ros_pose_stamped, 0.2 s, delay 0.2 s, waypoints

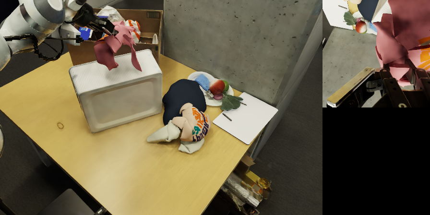R 702 419 487, 69 -12 -72, -5 98 -21, 30. Camera 223 -261 950, 51 47 -72, 68 -73 0
pose: {position: {x: 0.7025, y: 0.4193, z: 0.4871}, orientation: {x: -0.062, y: 0.925, z: -0.090, w: 0.364}}
gripper: {position: 0.0299}

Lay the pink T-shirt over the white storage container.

pose: {position: {x: 0.7008, y: 0.4450, z: 0.4503}, orientation: {x: -0.061, y: 0.924, z: -0.105, w: 0.363}}
gripper: {position: 0.0003}
